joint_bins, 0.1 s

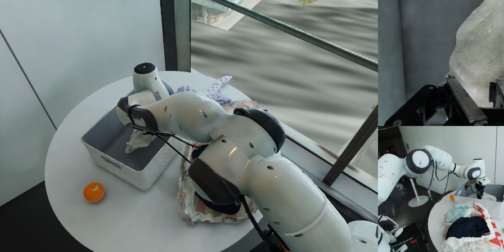R joints 22 53 -22 -74 20 127 59, 757 93 90, 5 -1 -100, 88 48 4, 40. Camera 60 336 969, 56 -33 -76, -51 -86 0

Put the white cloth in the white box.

128 129 128 127 129 130 128 3
